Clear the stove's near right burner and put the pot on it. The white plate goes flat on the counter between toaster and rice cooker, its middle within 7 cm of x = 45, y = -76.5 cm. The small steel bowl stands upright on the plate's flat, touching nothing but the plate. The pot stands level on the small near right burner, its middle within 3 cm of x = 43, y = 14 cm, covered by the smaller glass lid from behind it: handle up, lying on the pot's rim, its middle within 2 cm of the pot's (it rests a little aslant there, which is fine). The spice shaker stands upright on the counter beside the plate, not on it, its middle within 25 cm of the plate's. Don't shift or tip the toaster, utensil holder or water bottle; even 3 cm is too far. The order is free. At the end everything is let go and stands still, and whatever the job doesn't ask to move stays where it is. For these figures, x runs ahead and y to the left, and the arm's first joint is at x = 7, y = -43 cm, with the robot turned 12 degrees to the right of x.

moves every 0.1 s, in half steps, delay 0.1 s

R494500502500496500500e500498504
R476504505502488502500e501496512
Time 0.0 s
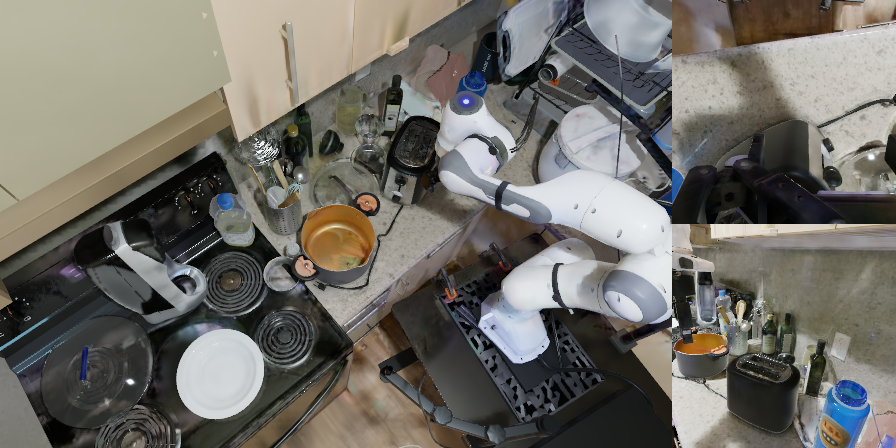C562 R582775427509599505415510448088e652693331

R448506511504472506500e499490528
R413512516508454508500e494484546
R381518516510438510500e487480567
R348524513513422511500e478476583
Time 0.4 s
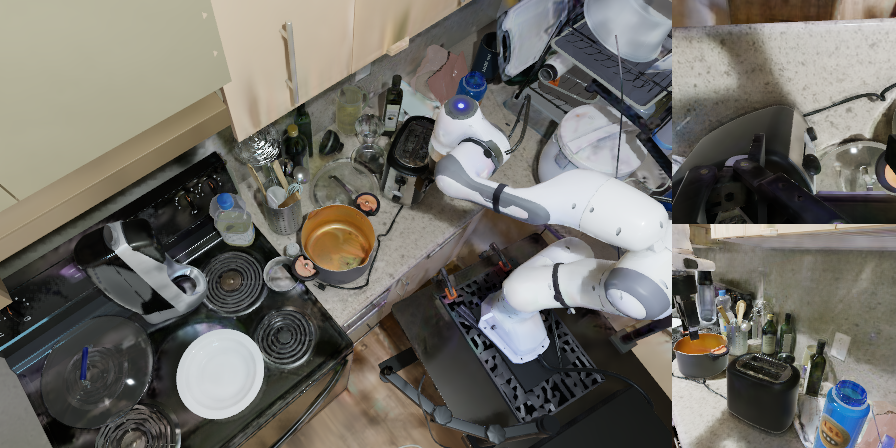C562 R572776427503599510426509434088e652691335

R320526505517408511500e465474598
R295530492521398513500e449474607
R272532469523388513500e431478609
R259538442527382515500e411482604
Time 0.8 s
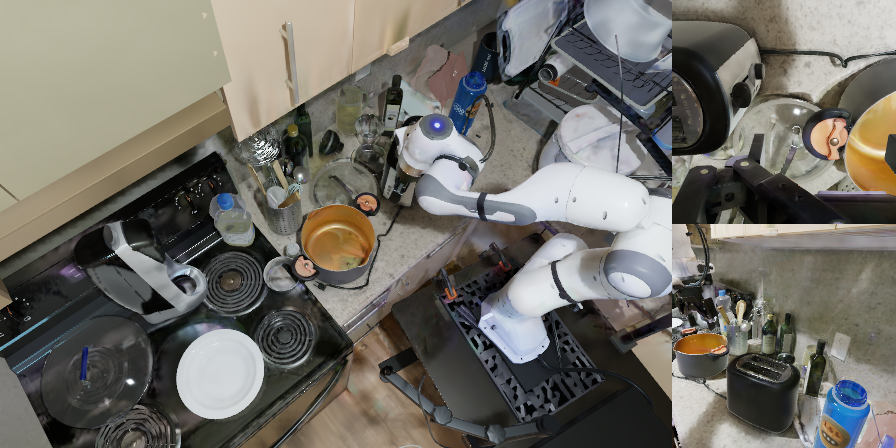C562 R544781423487597519466514407088e648689346

R249542412531376515500e393490597
R250546380535372516500e378498584
R256548348537372518500e367508567
R329536392527410513500e396508543
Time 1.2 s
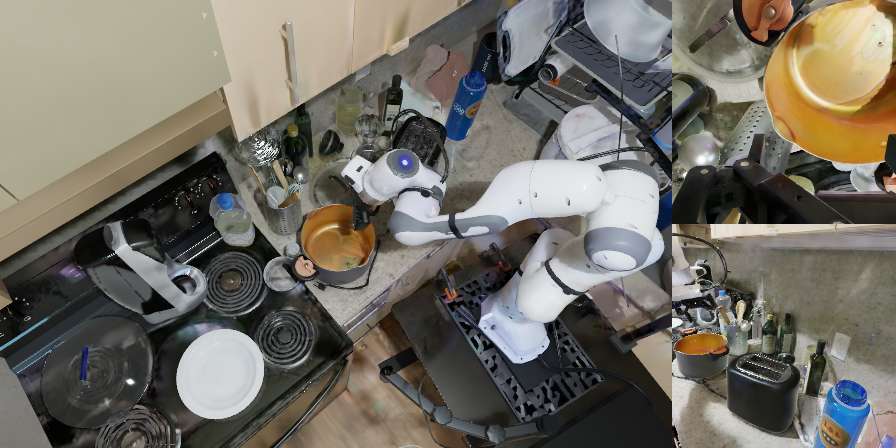C562 R507787404465592519526529408088e636687357

R340536376531412515500e393516527
R343534351535404520500e389522513
R338536302541392526500e380530500
R350546263541388528500e373536484
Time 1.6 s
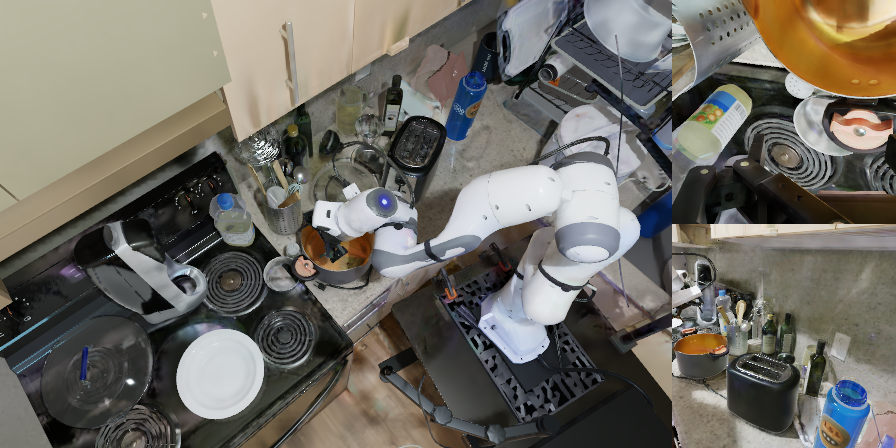C562 R485792380448585512562546436088e621689360

R396536329529422521500e403530485
R414536336529426523500e409534472
R426528341531428527500e416536466
R437528321534424530500e418540456
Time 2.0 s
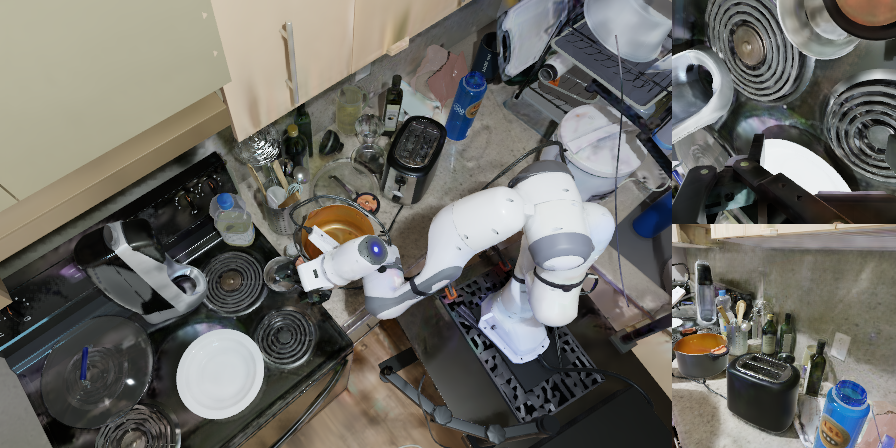C562 R473799349437577498575561475088e607694357

R451530316529430529500e423542450
R464528338525440527500e434540451
R472520377521452523500e446534461
R476510427517468517500e463526472
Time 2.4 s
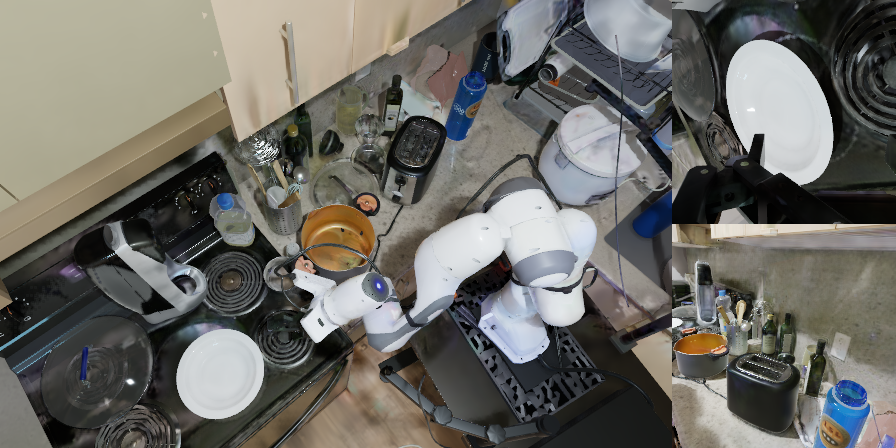C562 R470804320431570484570571508088e599698351

R476502469511482513500e475516485
R478494493506490510500
R480490503504496508500
R482490505502498506500
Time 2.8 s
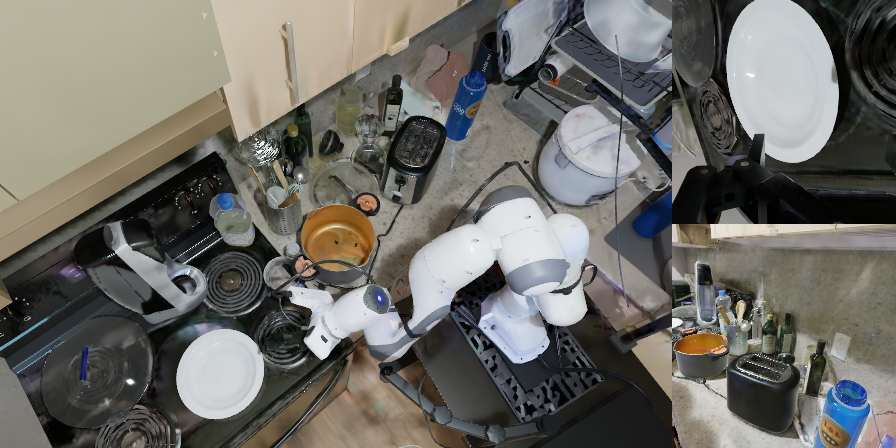C562 R469805316430569482567573515088e596700349

R484492505
R484492505
R486496503
R490498502
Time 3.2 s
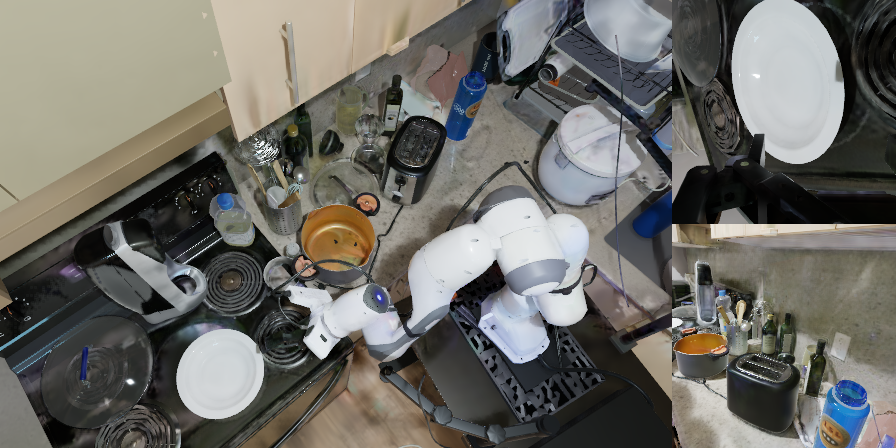C562 R467804316428567482565574516088e596700349

R494500500
hold
hold
hold
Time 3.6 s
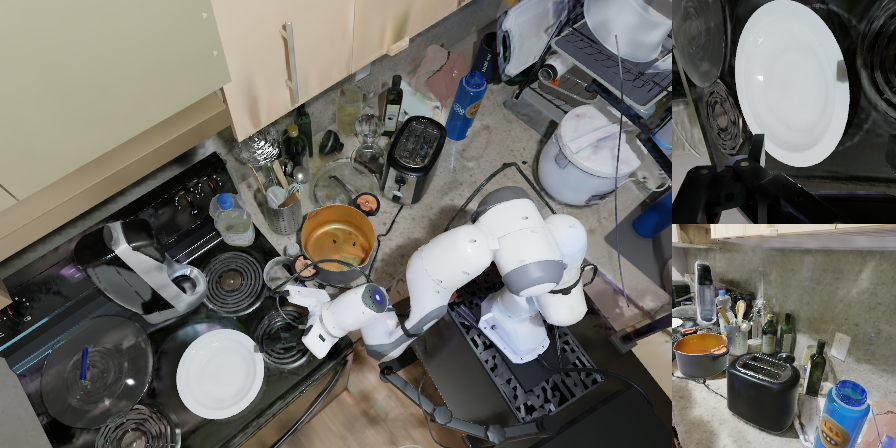C562 R466804316428567482565574516088e595701349

hold
hold
R498526496500500500479
R492550492500500500479
R485578489500500500460
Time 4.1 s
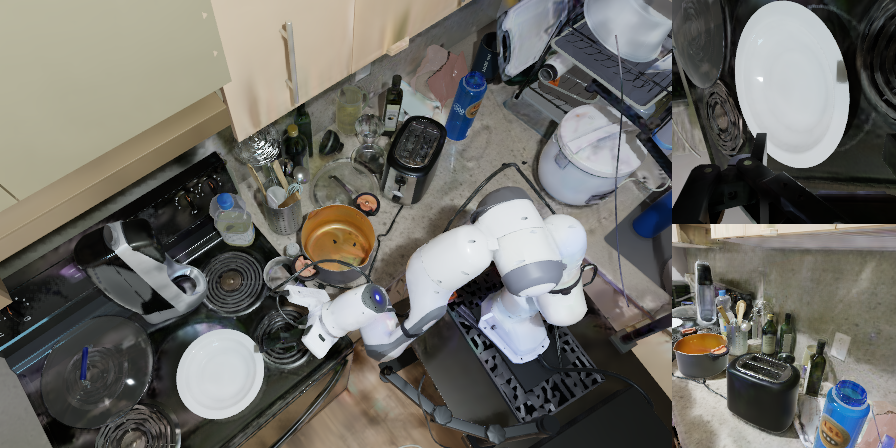C562 R466806317428567482565574516075e593702348

R477594485500500500466
R475578487500500502477
R465570486500500502475
R459560486500500502485
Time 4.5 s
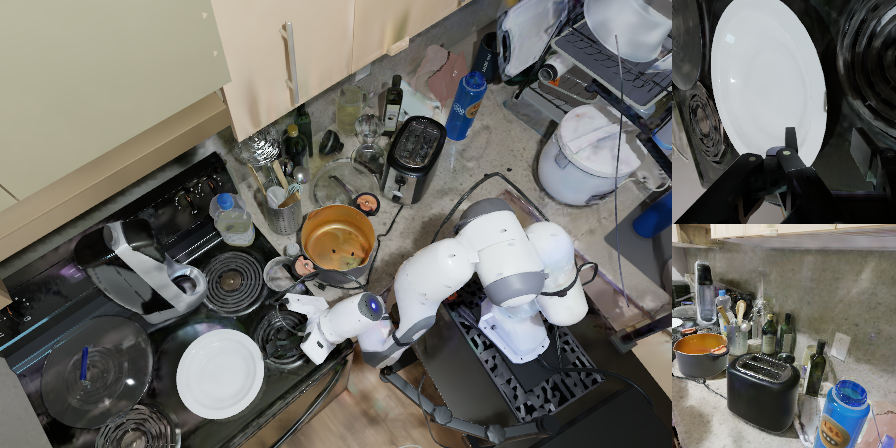C562 R465817315428567482565574516043e587707345

R463542488500500502488
R459534490500500502494
R461528490
R463524490
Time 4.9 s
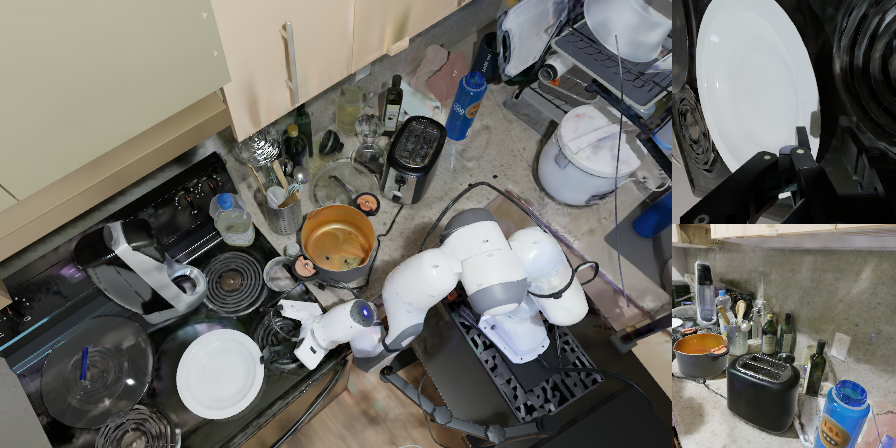C562 R460825314428567482565574516028e580714343

R472518491
R476516493
R478512493
R478512493
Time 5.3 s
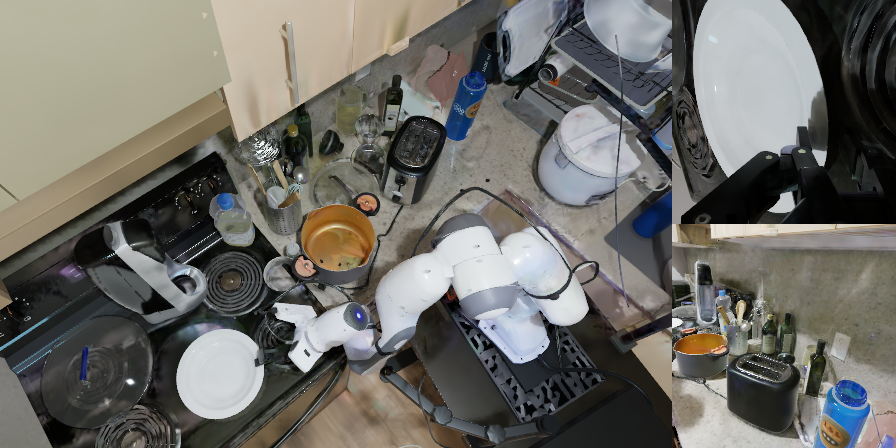C562 R456828313428567482565575516028e578718342

R480512495
R484510495
R486510497
R484510497
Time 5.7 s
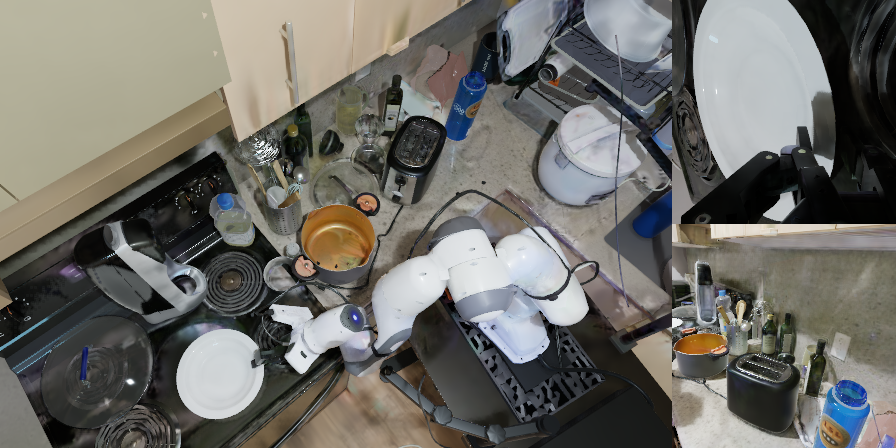C562 R454829312427566482564575516028e576720342

R488508497
R490508498
R494506498
R496504500500500498472
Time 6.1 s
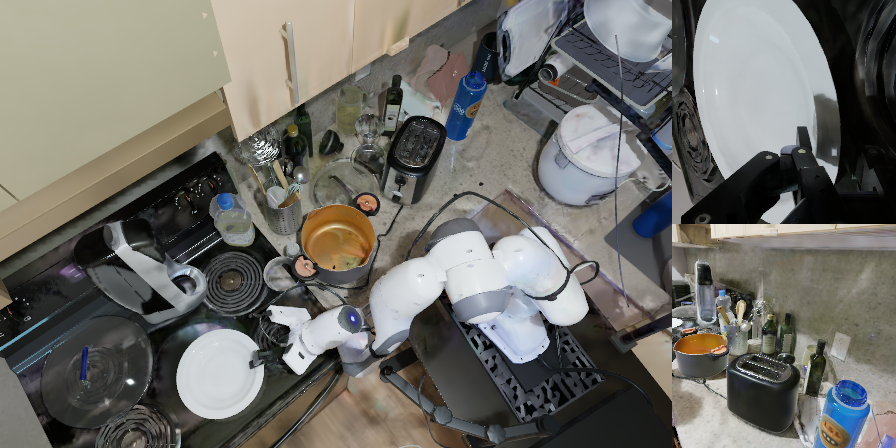C562 R453830312427566482564575517028e575721341

R498502500500500498472
R498502500500500498475
R500502500500500498485
R500502500500500496486
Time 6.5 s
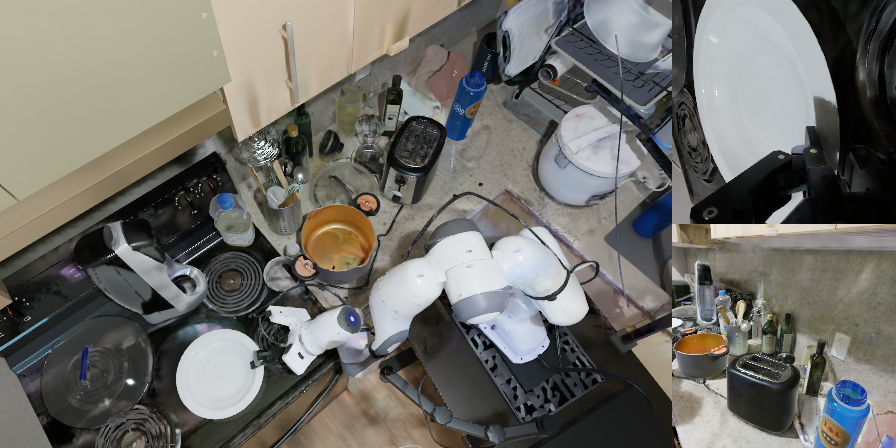C562 R453830312427566482564575517014e575721341

R500502500500500496486
hold
hold
R504504500
R504504500
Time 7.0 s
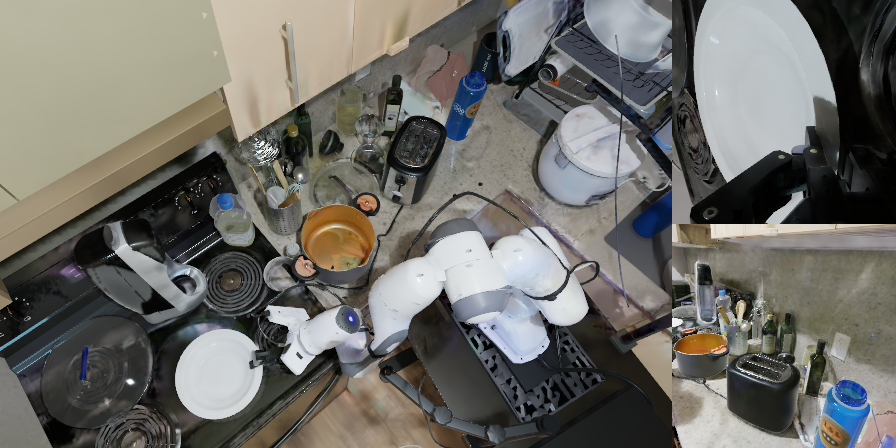C562 R452829312427566482564575516014e575721342

R506504500
R506504500
R506504500
R506504500
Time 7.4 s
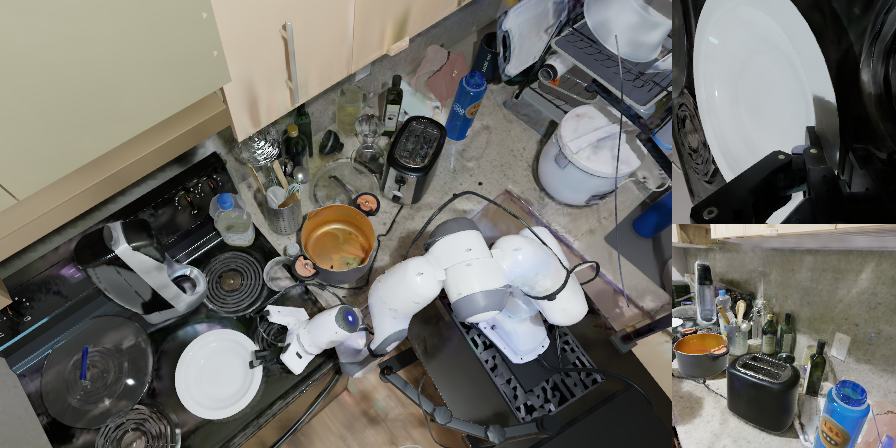C562 R452829312427566482564575516014e575721342

R506504500
R506504500
R506504500
R506504500
R506504500
R506504500
R494484496
R484462495
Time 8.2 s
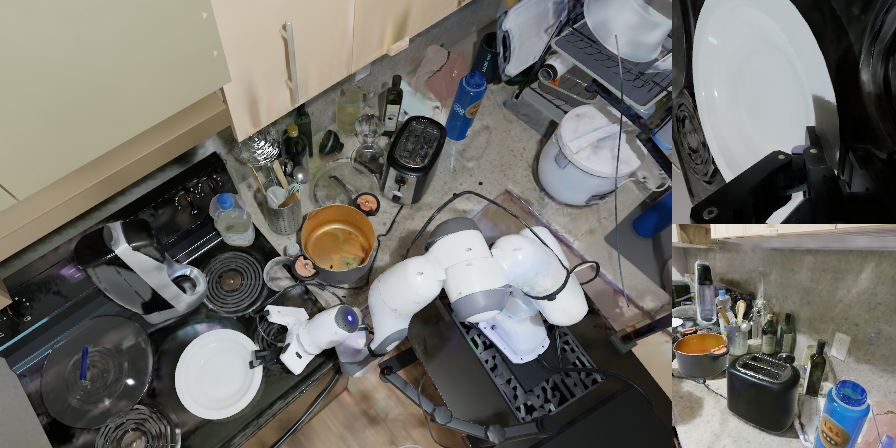C562 R452829312428567482565574516014e575721342

R472442491
R459422488
R441400485498500506490
R427384482496500508490
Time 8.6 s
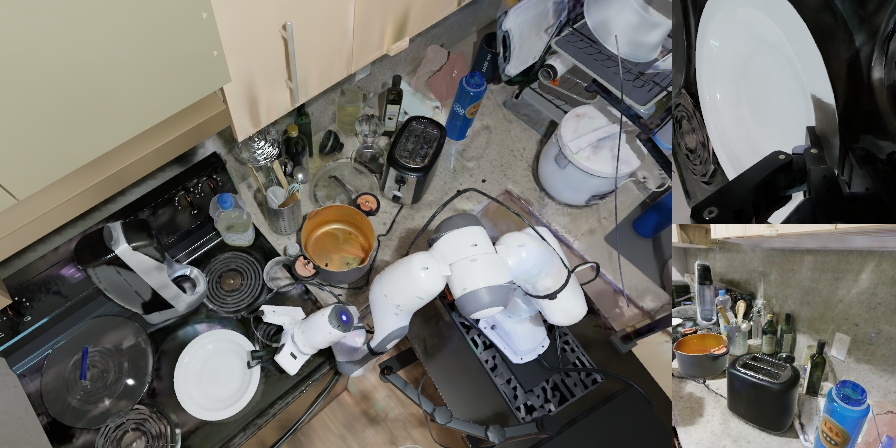C562 R450824311431570483568571518013e577718344

R423364482494502510490
R427352484494502510488
R464346508496508508490
R499342528496512508492
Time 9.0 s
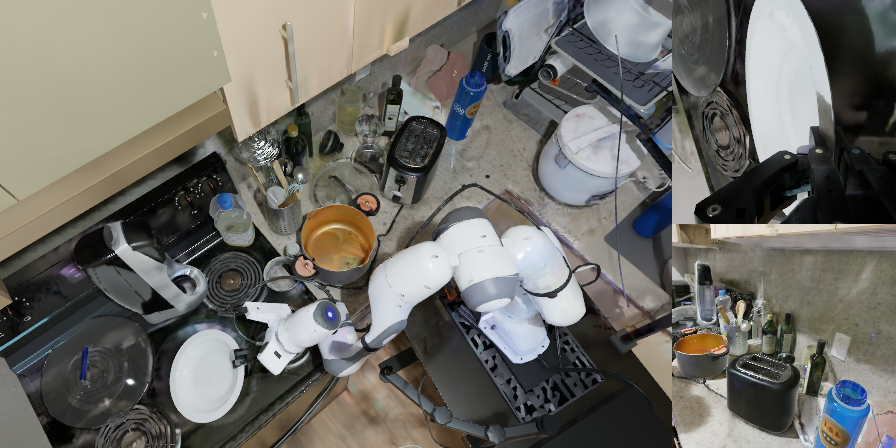C562 R443810309432571484569570518008e580713346

R538340550494518508492
R538368544494516510492
R565376553494518508492
R583378558494522508492
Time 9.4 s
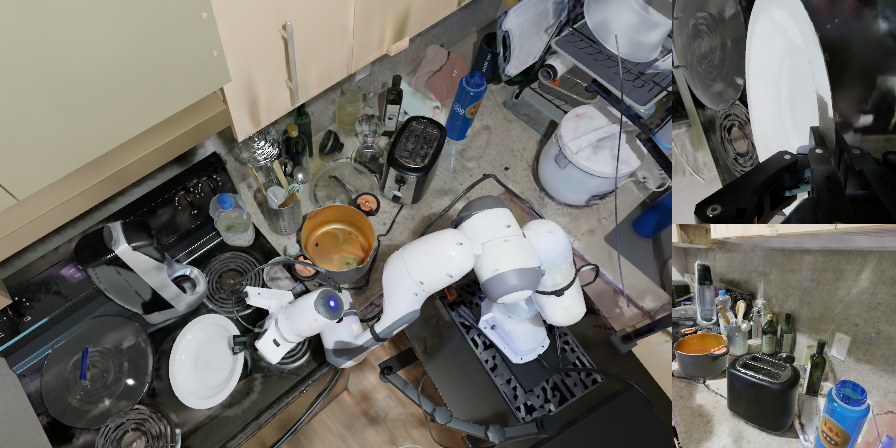C562 R448796317432573489571569513008e590705347

R597372567492524506492
R574386546492518508492
R580380548490518508492
R585376554490520508492
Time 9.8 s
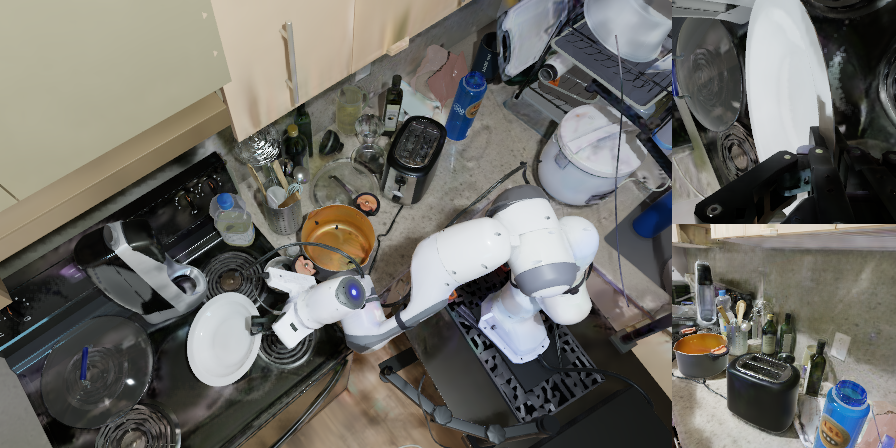C562 R459788326433575497574567507008e602697348

R595370563490524508492
R603362569490524508492
R576384542488516509492
R578384538486516509492
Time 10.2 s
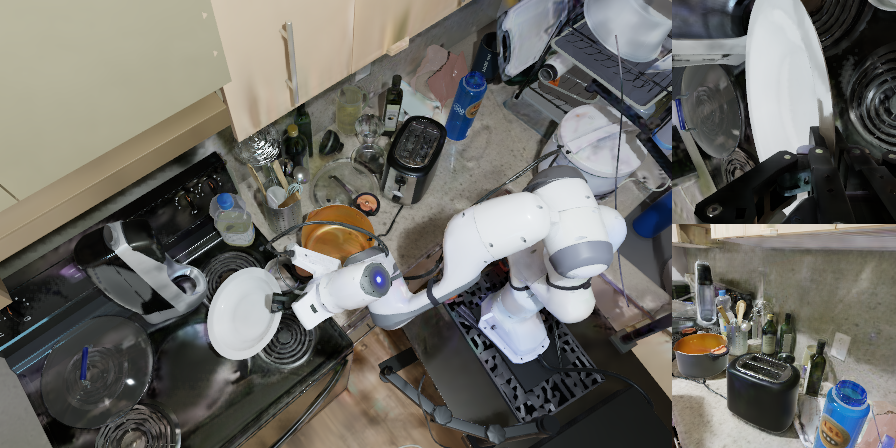C562 R474776339436576508576565498008e620690357

R582384538486516509492
R590378548488518509492
R599368555488520509492
R603362561488520509492
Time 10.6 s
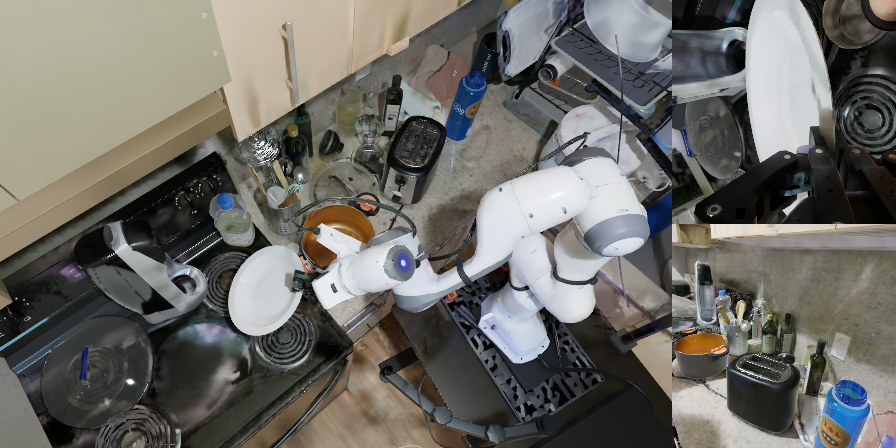C562 R488766349440578515578562488008e636688366

R605360563490520508492
R601366559490520510492
R595374555490518510492
R578390542490514510492
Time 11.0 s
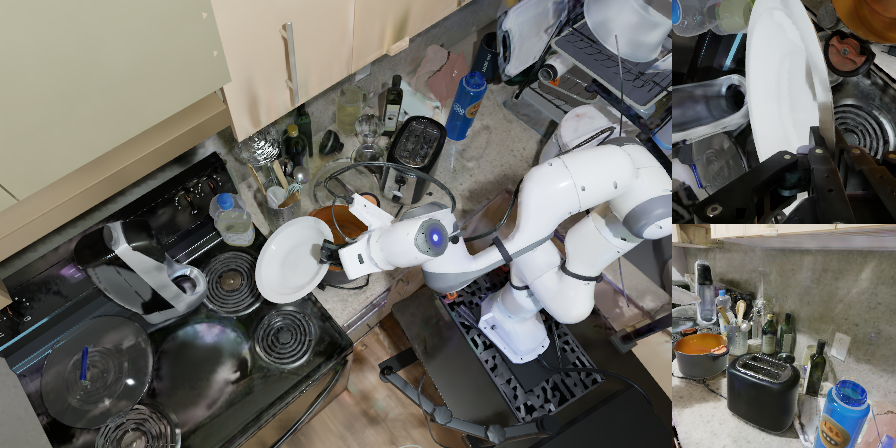C562 R505752362445580523577560478008e655690374

R562402531490512510492
R532426508491506512492
R508444490491500512492
R489458479491496512492
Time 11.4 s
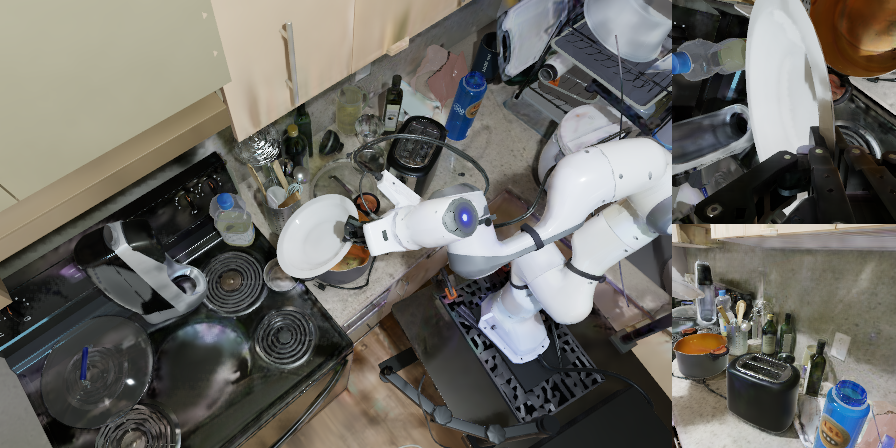C562 R515744369447580527576559473008e666694377

R479464475491496512492
R477464475491496512492
R475460475491496512492
R475460479491496512492
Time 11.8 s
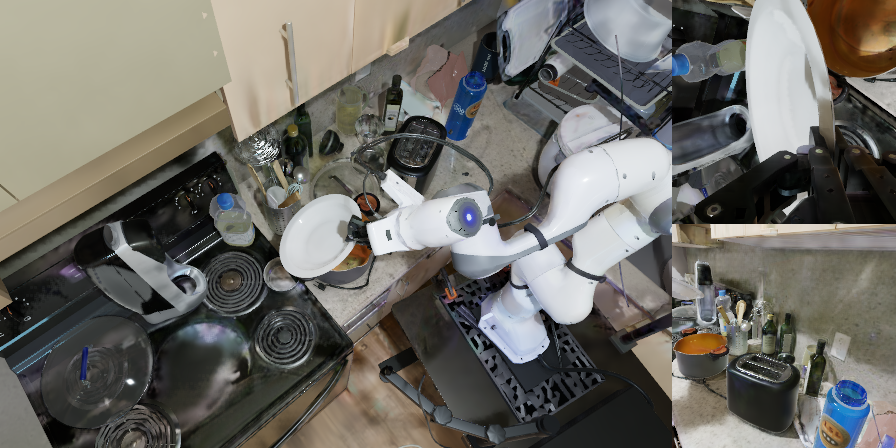C562 R515744368446580526576559472008e667694378

R477466487492496510492
R484478495496498506492
R490492498
R496500500
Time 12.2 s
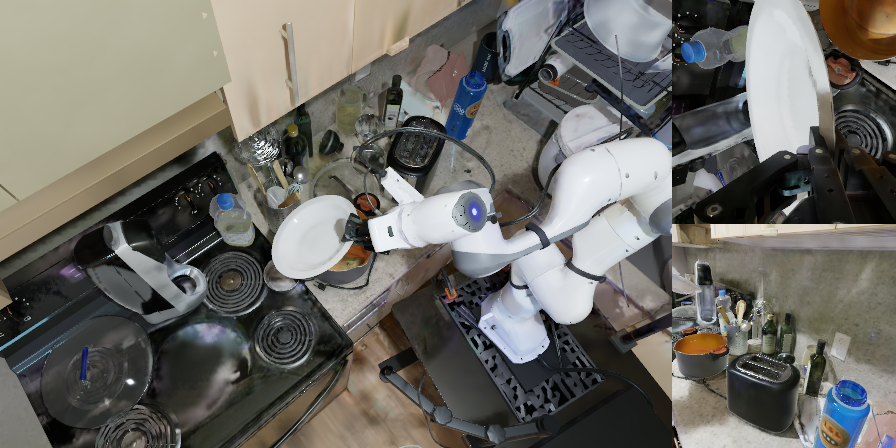C562 R513739366442578523573562471008e667694377

R496504500
R498506500
R500508506e498498496
R507518520502508496492e500498492
R518532541502522494492e503498484
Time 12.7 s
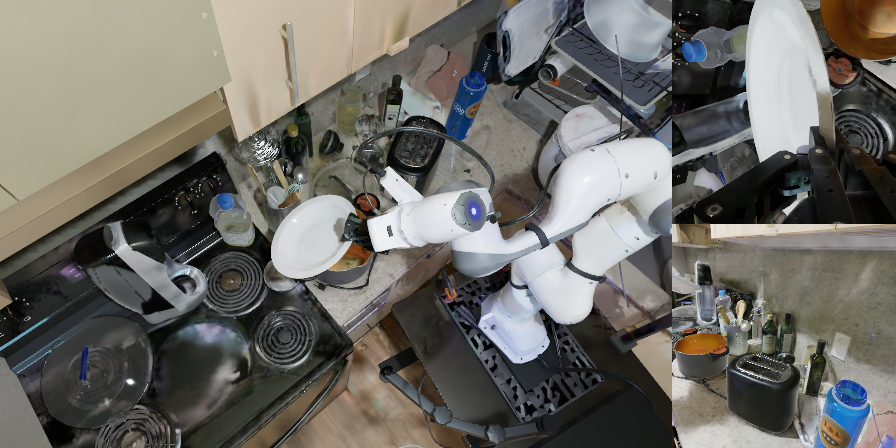C562 R513739367442579523573562471008e667694376

R535550566504536492492e507496472
R555568593505554488492e510496461
R578582618509568486492e512496453
R597586637515580485492e509494447
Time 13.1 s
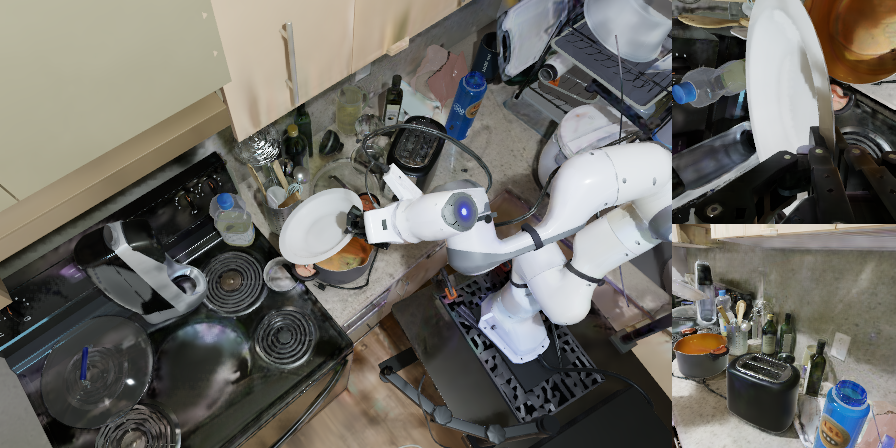C562 R517748378453581534568558456008e667693372

R616588653519590487492e507494442
R636584662523596489492e503494436
R654576667530602491492e499494434
R674566666536606494492e495496432
